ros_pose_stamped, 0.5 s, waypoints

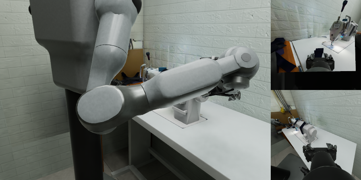R 292 -446 207, 74 33 -59, 40 -92 -1, 89. L 606 282 32, 45 -79 -41, -84 -53 10, 61. Camera -482 -644 483, 75 58 -31, 61 -79 0
right_pose: {position: {x: 0.2923, y: -0.4461, z: 0.2070}, orientation: {x: -0.874, y: -0.177, z: -0.443, w: 0.098}}
right_gripper: {position: 0.0894}
left_pose: {position: {x: 0.6064, y: 0.2820, z: 0.0320}, orientation: {x: 0.749, y: -0.381, z: 0.454, w: 0.296}}
left_gripper: {position: 0.0606}

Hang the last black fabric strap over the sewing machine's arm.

left_pose: {position: {x: 0.6083, y: 0.2844, z: 0.0305}, orientation: {x: 0.750, y: -0.376, z: 0.456, w: 0.297}}
left_gripper: {position: 0.0603}
